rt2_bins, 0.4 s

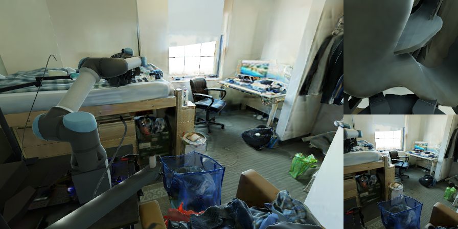R 905 -325 1152, 47 5 -88, 10 -100 0, 55. Camera -711 -129 1434, 85 -35 -39, -38 -93 0

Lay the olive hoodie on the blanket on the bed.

0 128 128 128 128 128 128 90
